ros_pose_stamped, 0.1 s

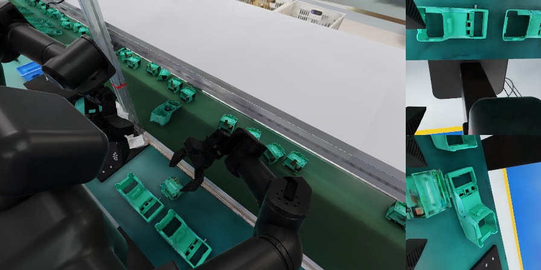R 284 46 50, -66 32 -68, 40 92 5, 103. L 117 160 190, -43 -23 -87, -90 2 44, 108. Camera 91 -263 764, 47 41 -78, 66 -76 0
right_pose: {position: {x: 0.2841, y: 0.0456, z: 0.0505}, orientation: {x: -0.175, y: -0.899, z: -0.104, w: 0.388}}
right_gripper: {position: 0.1027}
left_pose: {position: {x: 0.1169, y: 0.1604, z: 0.1900}, orientation: {x: 0.696, y: -0.672, z: -0.079, w: 0.240}}
left_gripper: {position: 0.1078}

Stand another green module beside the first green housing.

right_pose: {position: {x: 0.3242, y: 0.0280, z: 0.0621}, orientation: {x: -0.360, y: -0.803, z: -0.198, w: 0.431}}
right_gripper: {position: 0.1016}
left_pose: {position: {x: 0.1171, y: 0.1604, z: 0.1899}, orientation: {x: 0.696, y: -0.672, z: -0.079, w: 0.240}}
left_gripper: {position: 0.1075}
